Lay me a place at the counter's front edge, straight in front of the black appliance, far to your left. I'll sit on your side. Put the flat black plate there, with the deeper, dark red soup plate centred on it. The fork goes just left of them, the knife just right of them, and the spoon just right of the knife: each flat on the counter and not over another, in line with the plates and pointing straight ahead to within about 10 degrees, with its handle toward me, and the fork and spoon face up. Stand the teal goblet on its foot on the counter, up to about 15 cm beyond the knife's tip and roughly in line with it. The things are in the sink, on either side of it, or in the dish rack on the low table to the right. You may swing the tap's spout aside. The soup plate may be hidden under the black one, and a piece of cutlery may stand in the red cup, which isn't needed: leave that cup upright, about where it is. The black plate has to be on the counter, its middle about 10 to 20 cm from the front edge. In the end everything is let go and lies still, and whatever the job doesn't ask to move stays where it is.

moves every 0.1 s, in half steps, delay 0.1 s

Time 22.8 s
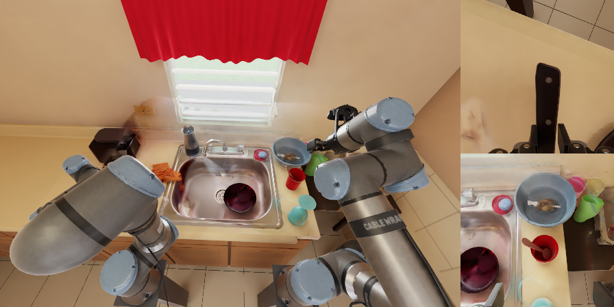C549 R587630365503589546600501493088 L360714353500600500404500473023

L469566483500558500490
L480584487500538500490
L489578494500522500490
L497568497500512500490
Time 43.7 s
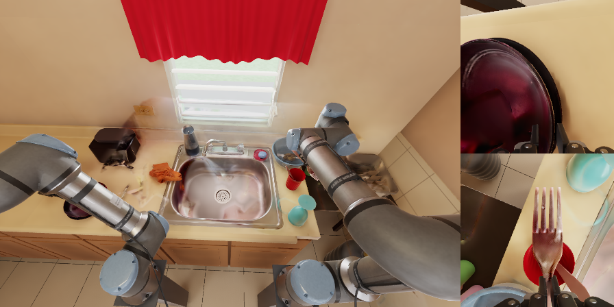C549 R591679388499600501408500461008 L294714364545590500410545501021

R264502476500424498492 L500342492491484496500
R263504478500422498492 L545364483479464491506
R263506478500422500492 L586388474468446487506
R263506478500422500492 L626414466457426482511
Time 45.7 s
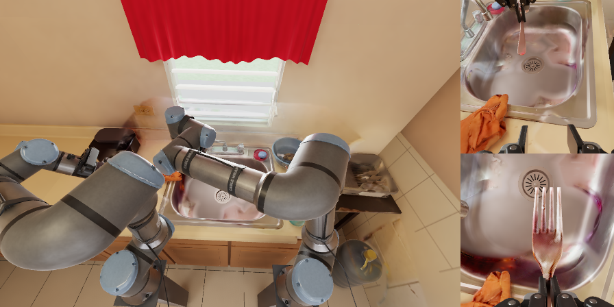C549 R449681384500600500520501402008 L391670364567572518517508402042

R387500504500480500492 L583486580485474493500
R426500502500488500492 L551490554491484496500
R455502500500492498492 L531494534495490497500
R476502499 L517498518
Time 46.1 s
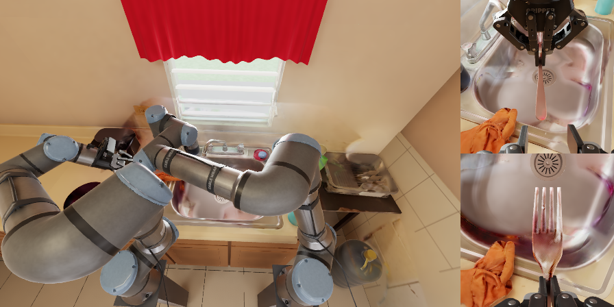C549 R434681385500600500529501404008 L402668374567571521529501404042

R488502499 L508500510
R494500499 L505500505
hold
hold
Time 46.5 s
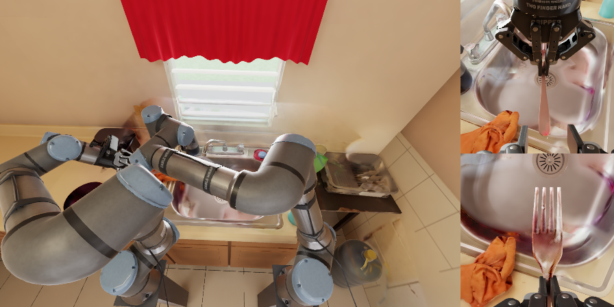C549 R432681385500600500530500405008 L403668375567571522531500405042

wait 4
L506510501
L516520503
L536544512502502500500
L553564518
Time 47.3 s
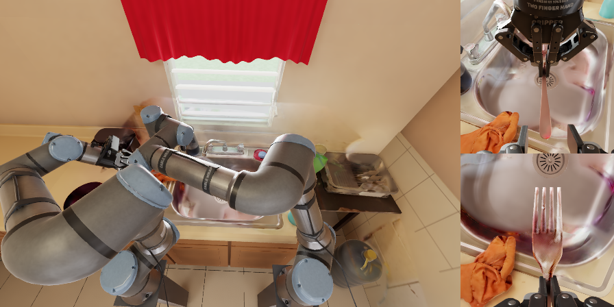C549 R432681384500600501530500405008 L404669376568570522531500405042

L563574520
L569576521500502498500
L560564517
L550552515
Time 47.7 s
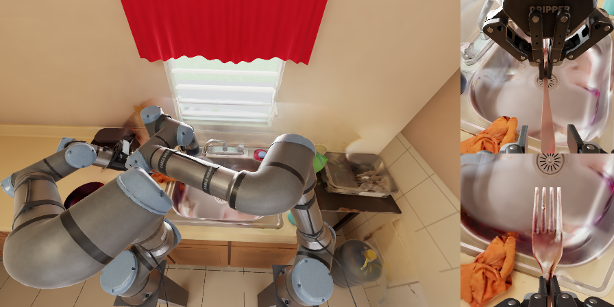C549 R432681384501600501530500405008 L411677378568570521530500405042

L535534510500502500460
L521522507500500500460
L512512503500500500460
L506506501
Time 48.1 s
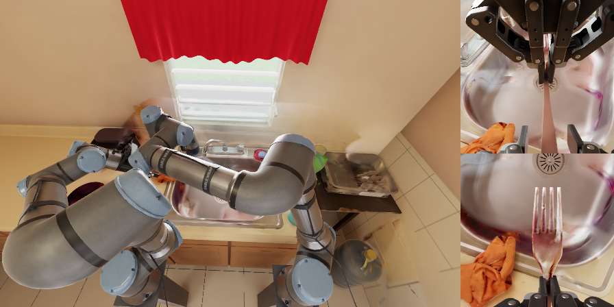C549 R432681384500600501530500405008 L416682379568570521529500404037

L502502500500500500468
L502502500500500500484
L500500500500500500485
L500500500500500500485
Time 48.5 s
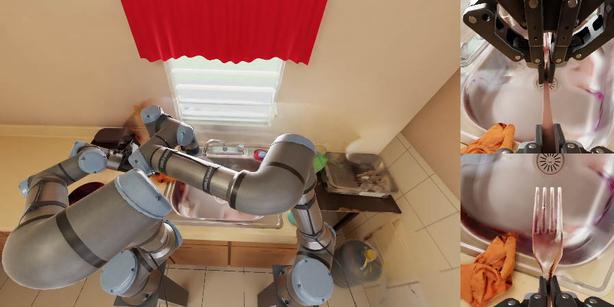C549 R432681385500600501530500405008 L417683380568570521529500404015

L500500500500500500485
hold
R500500500500500502532
R500498500500500502532
R500498500500500502532
R500498500500500500532
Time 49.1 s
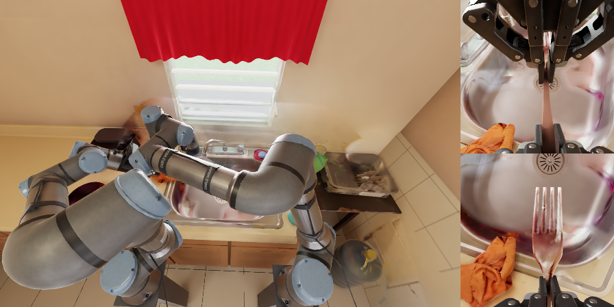C549 R432681384500600500530500405011 L417683380568570521529500404015

R500488500500500500526
R502476500500500498512
R502442500
R500412500
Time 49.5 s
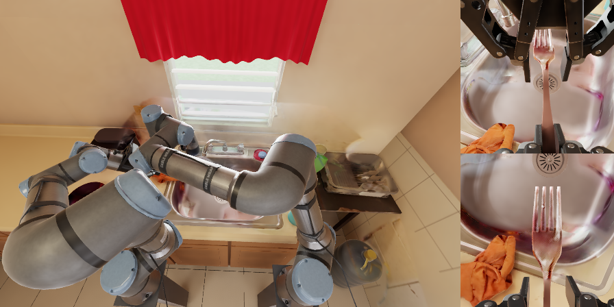C549 R432679384500600500530500405040 L417683380568570521529500404015

R500394502
R500386500
R500402500
R502418500
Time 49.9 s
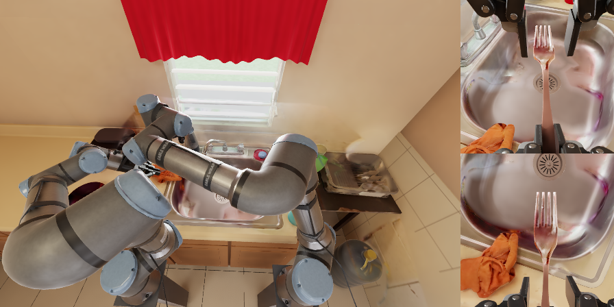C549 R432666384500600500530500405040 L417683380568570521529500404015

R502446500
R500466500
R500482500
R500490500
